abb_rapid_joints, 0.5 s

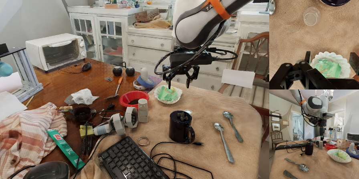R joints 50 20 -59 -125 17 134 39, 551 -84 162, 0 -6 -100, 86 52 -4, 72. Camera 378 533 518, 46 -72 -51, -85 -53 -2
MoveAbsJ [50.3,19.7,-59.2,-124.5,17.0,134.4,39.3], vmax, fine, tool0;
g_MoveTo 72.1;

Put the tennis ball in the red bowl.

MoveAbsJ [31.8,34.2,-51.0,-105.2,26.4,118.6,34.6], vmax, fine, tool0;
g_MoveTo 71.9;
